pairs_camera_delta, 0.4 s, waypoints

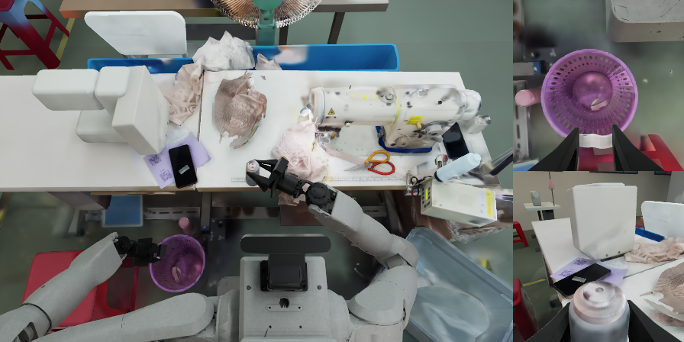R -9 -8 936, -89 -40 22, 45 -80 39, 42. L -391 340 1218, 41 40 82, -2 90 -43, 27. Camera 1002, -1 -42 -91

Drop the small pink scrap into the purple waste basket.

R: position x=-41 y=+5 z=-5 rotation rx=+0.6 ry=-1.0 rz=-5.3 grip=-15 | L: position x=-1 y=-7 z=+0 rotation rx=+0.9 ry=+0.2 rz=+0.1 grip=-7
